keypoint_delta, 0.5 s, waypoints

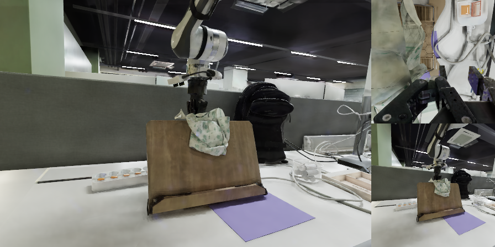R 40 75 703, 0 100 0, -36 0 93, 36. Camera 309, 1 11 99, 100 -5 0

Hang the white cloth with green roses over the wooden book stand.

R500460510510500477490500523
